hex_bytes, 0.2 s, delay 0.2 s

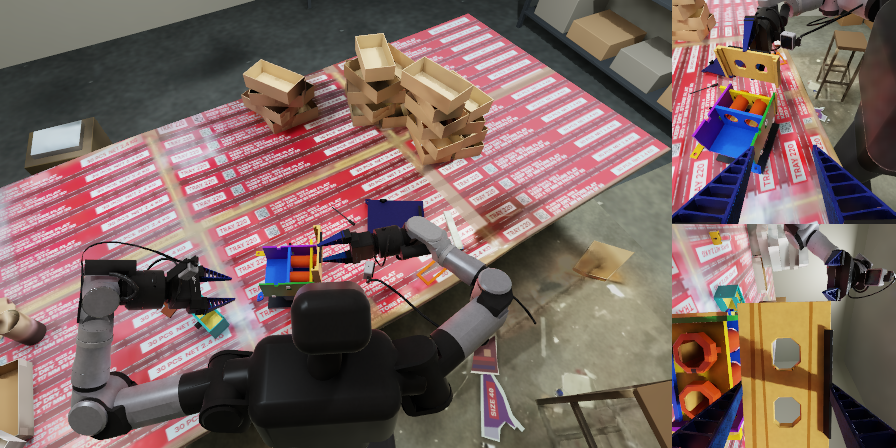R -66 991 554, -97 4 -24, -5 -100 3, 82. L -290 900 404, 84 48 24, 29 -3 -96, 58. Camera 1220, -2 83 55, 100 3 0

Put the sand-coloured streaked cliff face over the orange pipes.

7FA7D081C7C682E7C39B78008008008008008006FA
